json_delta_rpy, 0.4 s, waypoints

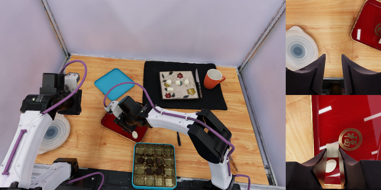R 243 111 42, 19 53 -83, 94 -34 0, 25. L 239 316 193, 58 0 -81, 0 -100 0, 34. Camera -110 20 847, 56 2 -83, 8 -100 3

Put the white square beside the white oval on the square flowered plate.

{"right": {"position": {"x": 120.8, "y": -127.0, "z": 39.8}, "rotation": {"roll": 0.9, "pitch": -0.2, "yaw": -31.5}, "grip": 0.17}, "left": {"position": {"x": 0.1, "y": 0.0, "z": 0.1}, "rotation": {"roll": 0.0, "pitch": -0.1, "yaw": 0.0}}}
